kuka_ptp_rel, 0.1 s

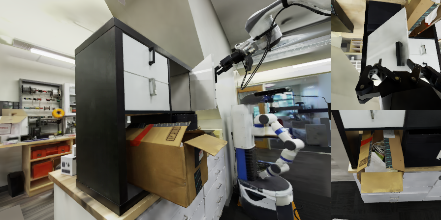R joints -12 -16 -25 -108 47 134 -64, 547 -321 622, 87 8 -48, -8 100 1, 88. Camera 367 522 356, 57 -82 6, -82 -57 -5

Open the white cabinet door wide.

PTP_REL {A1 -2.21, A2 -0.56, A3 3.51, A4 -1.48, A5 -2.90, A6 3.68, A7 5.59}
